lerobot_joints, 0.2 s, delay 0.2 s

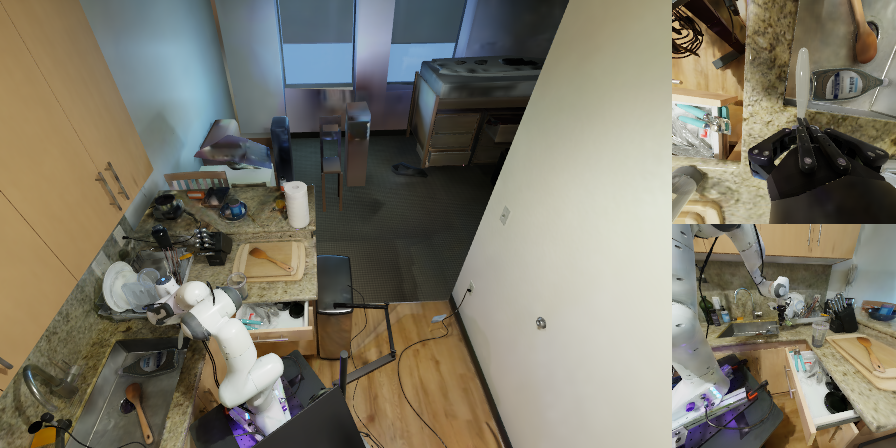R joints -4 16 17 -120 1 135 37, 564 139 72, -1 9 -100, 45 89 7, 5. Camera -611 77 1547, 58 -47 -67, -63 -78 0
{"j1.pos": -4.0, "j2.pos": 15.6, "j3.pos": 16.6, "j4.pos": -120.0, "j5.pos": 1.3, "j6.pos": 135.5, "j7.pos": 37.0, "grip.pos": 6}

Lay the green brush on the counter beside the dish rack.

{"j1.pos": -9.0, "j2.pos": 27.2, "j3.pos": 12.2, "j4.pos": -104.4, "j5.pos": 0.0, "j6.pos": 129.2, "j7.pos": 26.9, "grip.pos": 0}
